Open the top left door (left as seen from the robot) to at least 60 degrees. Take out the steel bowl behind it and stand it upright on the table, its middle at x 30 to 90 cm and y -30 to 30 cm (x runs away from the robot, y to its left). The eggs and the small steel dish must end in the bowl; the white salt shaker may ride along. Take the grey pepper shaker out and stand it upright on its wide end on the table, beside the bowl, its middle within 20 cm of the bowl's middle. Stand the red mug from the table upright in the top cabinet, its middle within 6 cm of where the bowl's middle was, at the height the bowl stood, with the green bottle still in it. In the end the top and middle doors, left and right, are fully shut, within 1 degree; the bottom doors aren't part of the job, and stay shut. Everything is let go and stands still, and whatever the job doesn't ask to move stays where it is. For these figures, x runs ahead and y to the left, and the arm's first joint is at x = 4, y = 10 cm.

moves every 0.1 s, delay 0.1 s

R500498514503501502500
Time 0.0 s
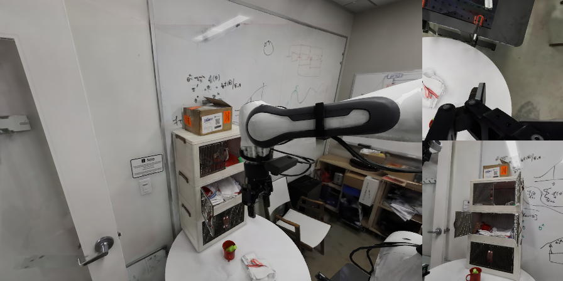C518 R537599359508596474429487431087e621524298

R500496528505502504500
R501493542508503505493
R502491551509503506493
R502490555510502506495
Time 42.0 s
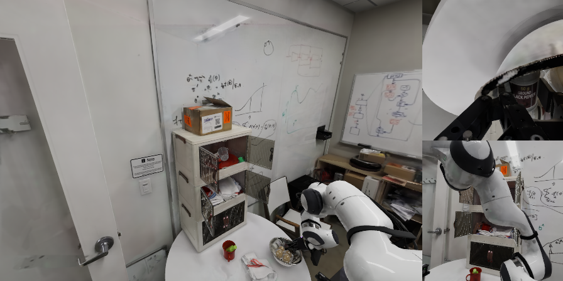C518 R623764468453575546431500428034e621613396

R500503497
R500503497
R503491494
R505478492
R508457486498499499490
R510436481497498498490e490430503
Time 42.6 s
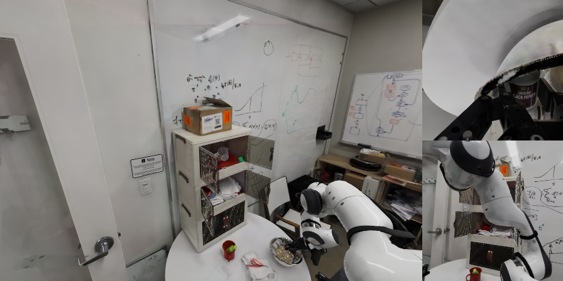C518 R625764467454576546431501428034e619610396

R501428477492495494490e475418502
R490425474488493490490
R478432470485491487490
R473440467484490484490
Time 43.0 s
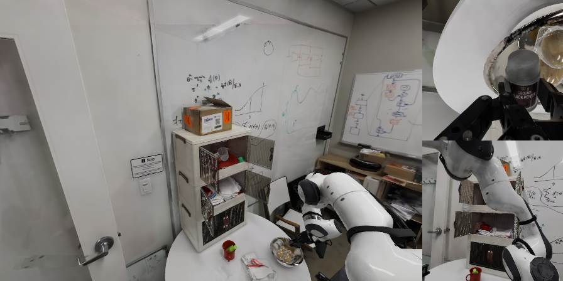C518 R627749465459583538434502425034e612598396

R476452467485491486490
R482461468488493489490
R491472473492495494490
R498480477495498497490
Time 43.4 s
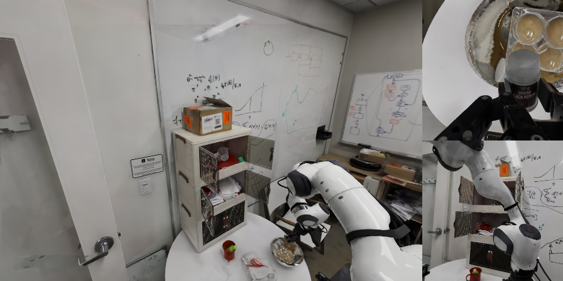C518 R621740461469591526440502420034e601587395

R502484481497499500490
R502486484
R499486487
R497485489
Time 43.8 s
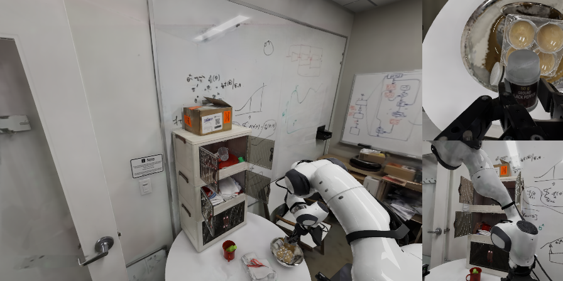C518 R622739458471593523441501419034e599584394

R496485492
R495487495
R496491498
R497496499
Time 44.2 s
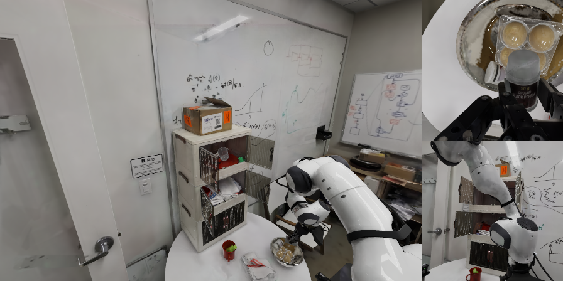C518 R621735456470593522441500419034e600581393

hold
R500503500
R501504501
R502504501
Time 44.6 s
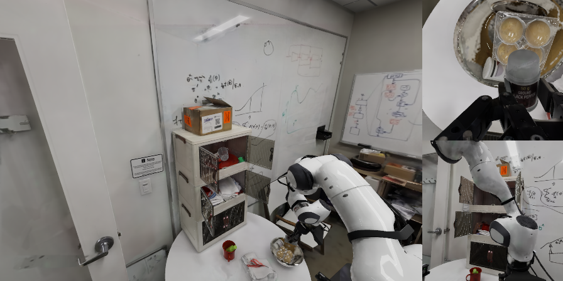C518 R620735456469592522441499419034e600579393

R502504502
R502504502
R502504502
R502504502
R501504502
R501503502
R501503503
R501502503
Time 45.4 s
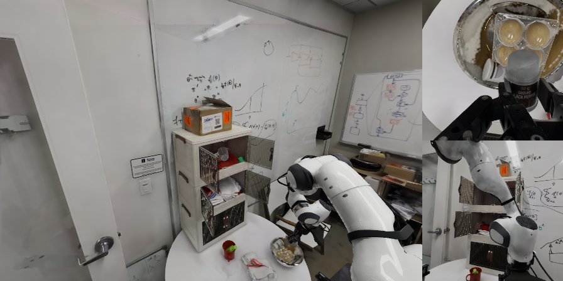C518 R621735455469593522441499419034e600580393

R501501502
hold
hold
hold
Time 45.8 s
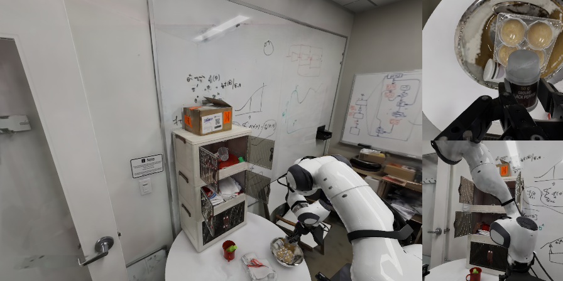C518 R621736456469593522441500419034e600581393

hold
R499500495497497496490
R497500489495495492490
R494501481492491487490
R491502474489490483490
R489502468487489481490
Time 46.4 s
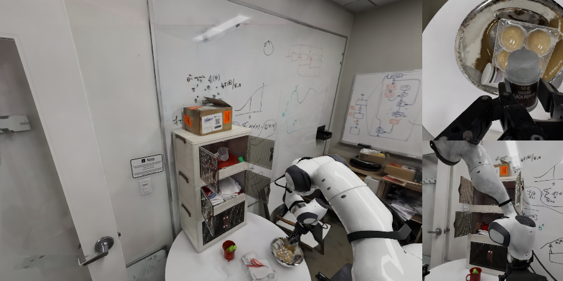C518 R621736454475595517448501415034e596581393

R489501466487489479490
R492501465488489478490
R495500464489490478490
R497501464490490477490
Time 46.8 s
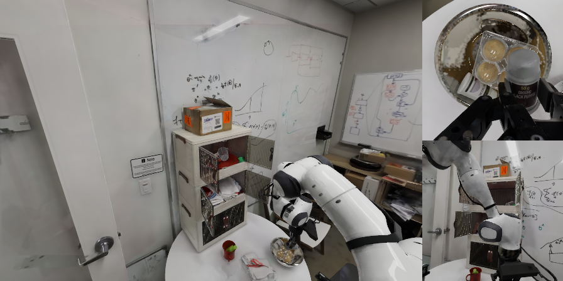C518 R617737447493600503461500408034e582582389

R499502465490490477490
R500503466491490476490
R502504468492490476490
R503505469494490475490
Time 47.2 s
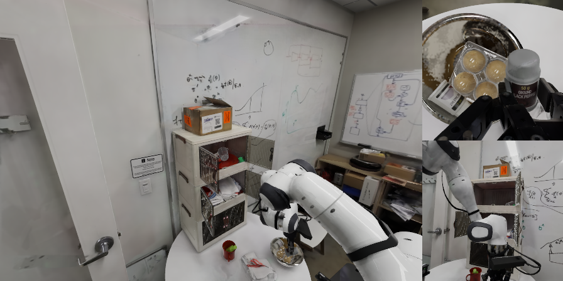C518 R614739437518598493476498403034e564588381

R504506470495490474490
R506507471496490474490
R506508473497490474490e452543452
R507510474499490473490
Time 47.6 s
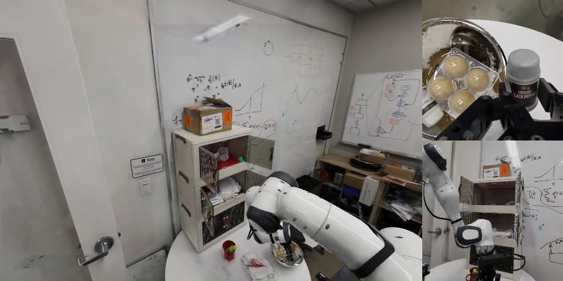C518 R612742430538592492488496401033e550596370

R508510475500490473490
R509511476501490473490e468551444
R509511478502490473490e475552443
R508512480503490474490
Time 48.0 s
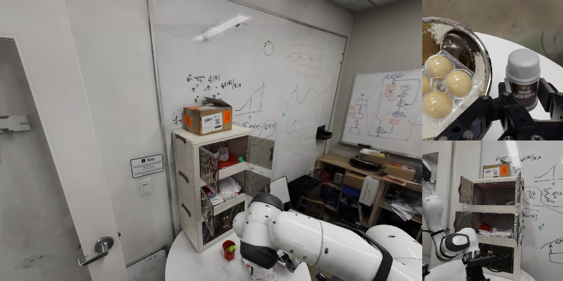C518 R612747421563578499504496400033e538612353

R507512482505491474490
R507514484506490474490
R506514485508490474490e500552447
R507522490509491477490e507538479
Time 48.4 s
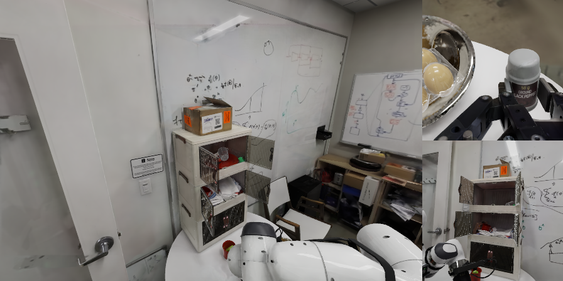C518 R611752415577563508514496401033e535624339

R506531492508494481490
R507534496507499487490
R506532500505503492490
R505528504505505495490
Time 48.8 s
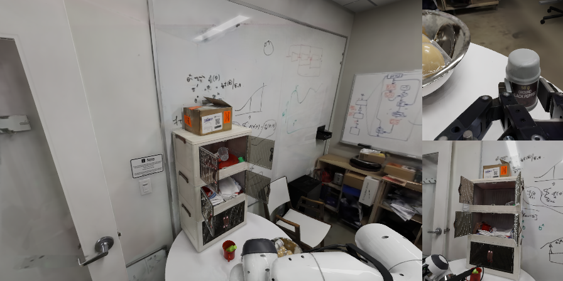C518 R612763411586545522527497404033e538634337

R504525504504506497490
R503515503504506498490
R502506501504506498490
R500501499504505499523
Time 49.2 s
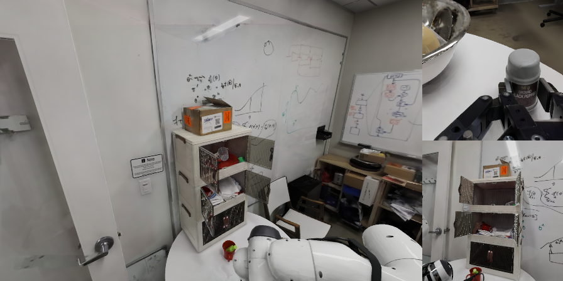C518 R613769413587543521525497403033e542635348

R498501495503504499523
R498501494503503500523
R501499495503503499515
R504496497502503499505
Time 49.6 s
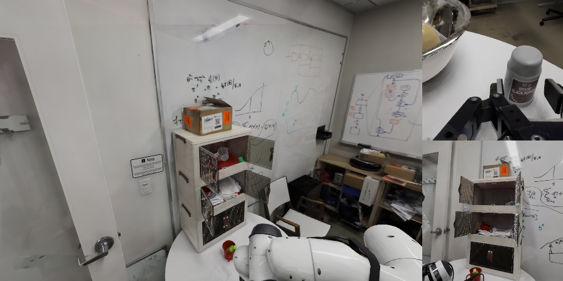C518 R612770413588543521524499403057e543635350

R504495499501503499500
R502496500
R500497500
R498497499
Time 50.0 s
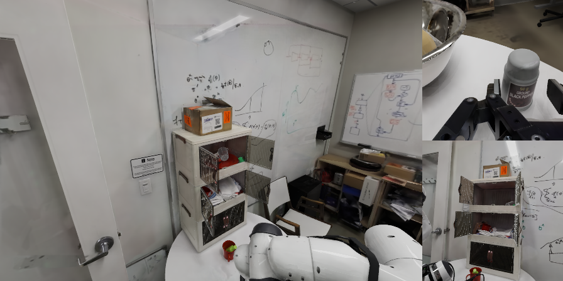C518 R614770413588542520522500402056e544635351

R498497498
R498498498
R500498498
R494486497
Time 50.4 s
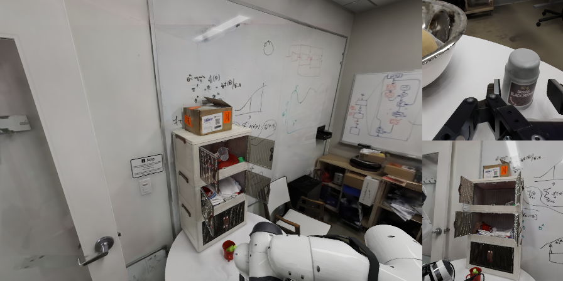C518 R613769413588543519521500402056e543634352

R488474496
R473459501500495500500e481458495
R460449506500490500500e476448489
R455453511500486500500
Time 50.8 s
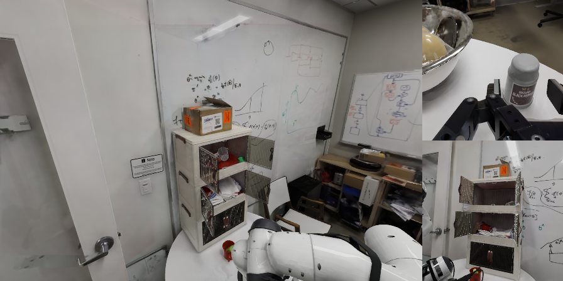C518 R608764414588543522524500403056e541630351

R457461514500485500500
R464471514500484500500
R468477519500483500500
R469481523500481500500e490487482
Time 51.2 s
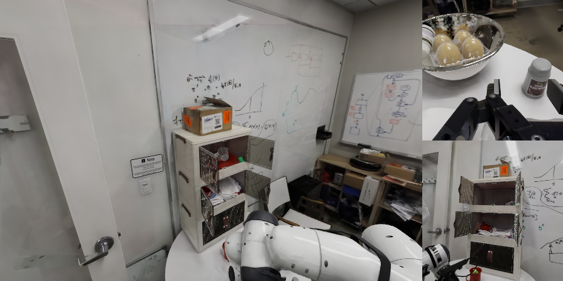C518 R593752420583543535539500408056e536618347

R470485524500481501500e492489485
R467486524499481502500
R464487523499481503500
R466488520499482503500
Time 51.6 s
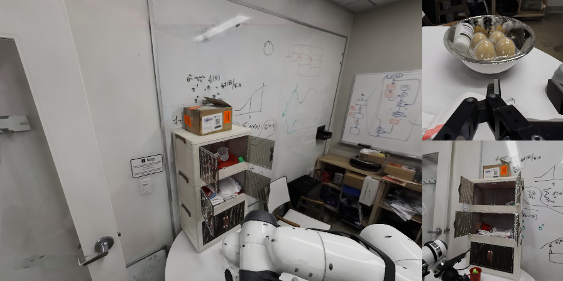C518 R584749426576543548554499416056e534615344

R462489517499481503500
R458491515499480502500e492495479
R463493512499482502500e494496483
R460495510498482503500
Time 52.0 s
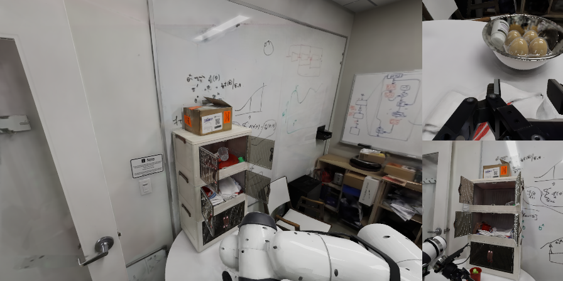C518 R573746432566544561568499427056e532614339

R457498510497481503500
R462498508497483503500
R459501505497481503500
R456504503497480503500
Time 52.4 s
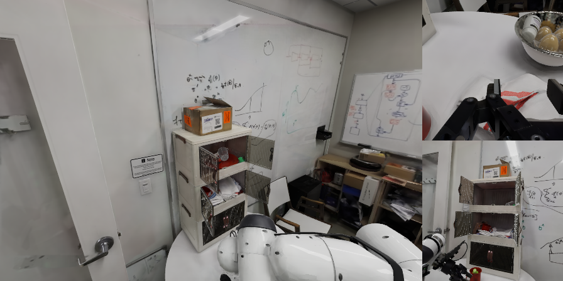C518 R561745435553547570580500440056e531613336

R461505502497482502500e497507484
R459507501497481501494e498510485
R455511501496480502494
R457511502496481502500
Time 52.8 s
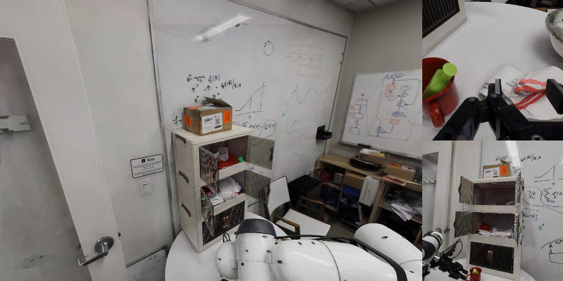C518 R548746435538551577590499456049e530613331

R457511503497481502500
R459513502497482501500e501517491
R462514501497483501500e502516495
R466514501497485501500
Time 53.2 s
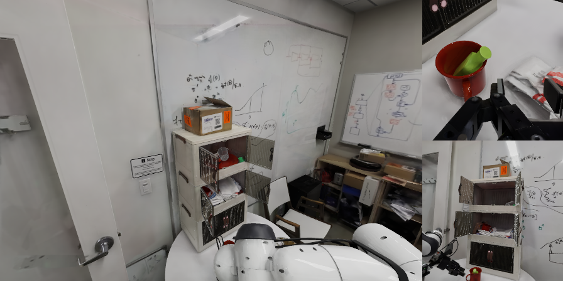C518 R537746436524554581596500471049e530614329

R476513500497490501500
R480513501497491500500
R482513500497492500500e502508505
R483512500498492500500e502507507
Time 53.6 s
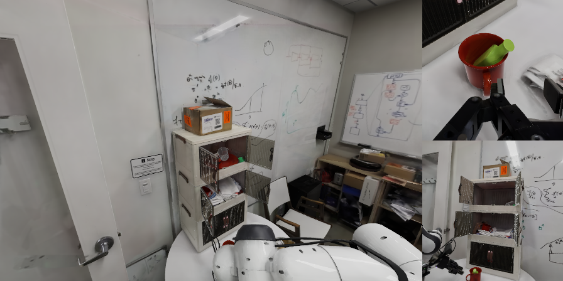C518 R532747436518555582598500478049e530615329

R484512500497493500500
R486511499498494500500
R486510499498494500500
R485510497498494500500e502501509
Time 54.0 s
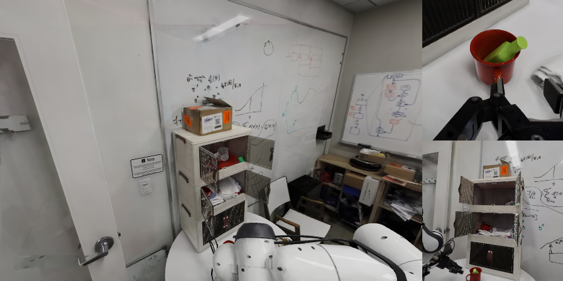C518 R528748437513556582599500484049e530615331

R488510496498495500500e502499511
R492510497498497500500
R495507497
R496505497
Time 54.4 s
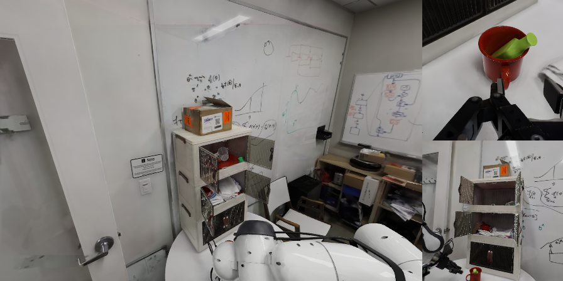C518 R526750437510556582599501487049e531615333

R496504496
R496505495
R497504496
R498503498
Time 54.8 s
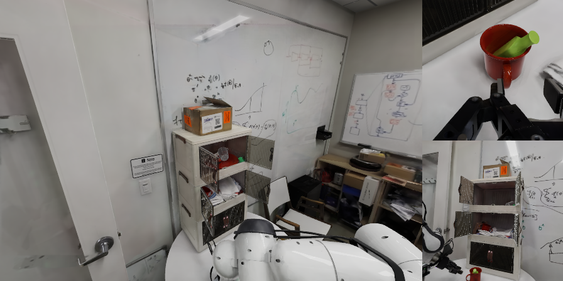C518 R525750436509557581599501488049e531614334

hold
hold
hold
hold
hold
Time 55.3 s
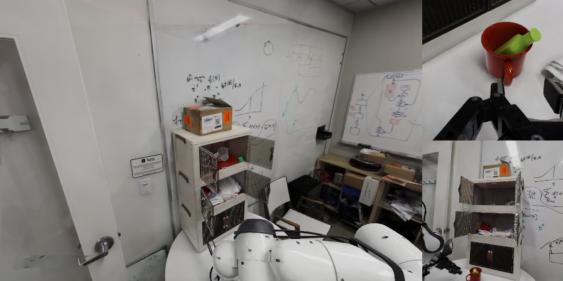C518 R525751436509557581599501488049e531614334

hold
hold
hold
R499510507500499500494
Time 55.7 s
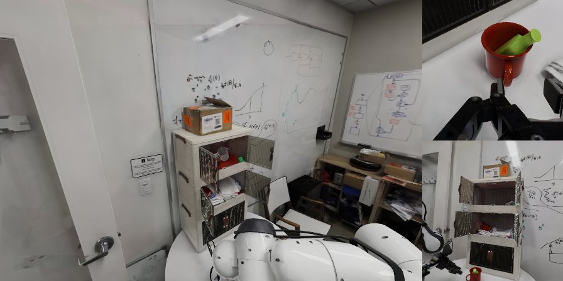C518 R525751436509557581599500489049e531615335

R499520514500498500494
R499529522500497500495
R499535527500497500500e518530537
R499535528500497500500e521528540
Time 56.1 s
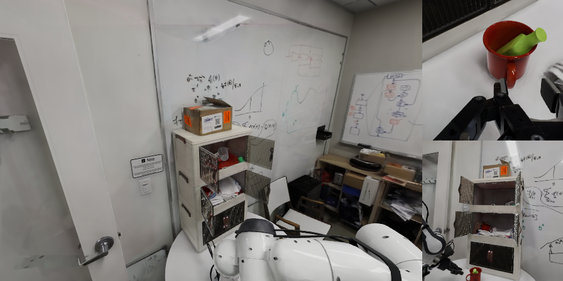C518 R525755440509557581599500490043e533618339

R499533527
R498527526
R497524524
R496519514e516517520
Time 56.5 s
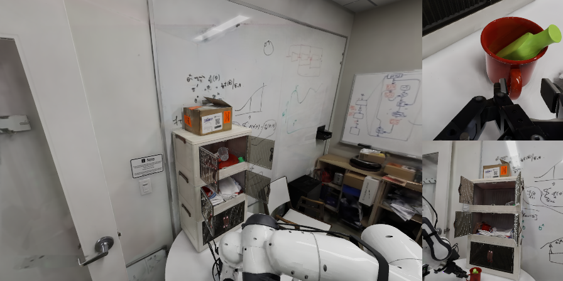C518 R525761449508558581599500490043e538623349

R496516505e511512513
R497512499500498500460
R498509497500498500460
R498507496500498500461
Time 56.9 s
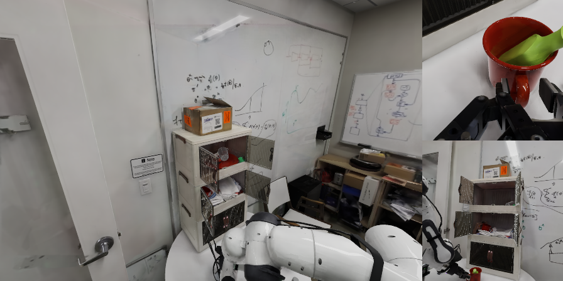C518 R525763451508558581600500490029e541626354

R499507495500498499472
R500507496500499500482
R501506496500499500485
R501506496500499500485
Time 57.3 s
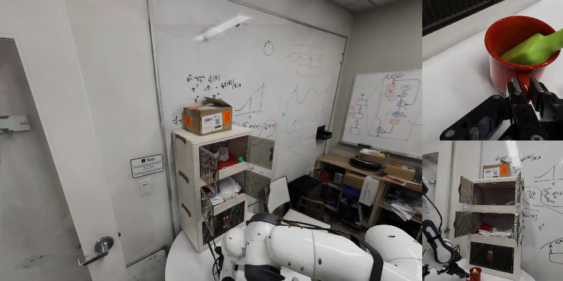C518 R524764451507557582600500491015e541626354

R501506496500499500485
R501506496
R501506496
R501506496
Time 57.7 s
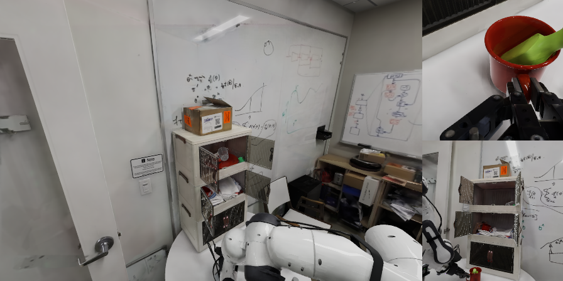C518 R524764451507557582600499492015e541626353

R501506496
R501497489
R500488481
R500472468499501501490
R501456457498503501490e475441475
R507437454498506501490e474421474
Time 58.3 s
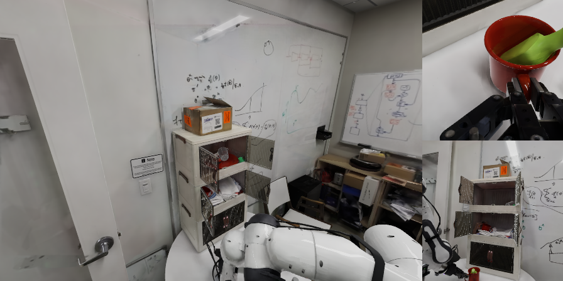C518 R523763446505557582600499494015e538622350

R514423455497510501490
R517433467498510501490
R527430471497514502490
R535428473496518502490
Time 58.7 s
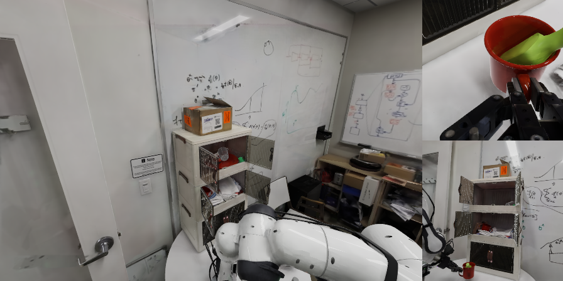C518 R522748437509559580599499490015e534606345

R543423474495523502490
R536437478495519501490
R536434477494519500490
R538433477494521501490
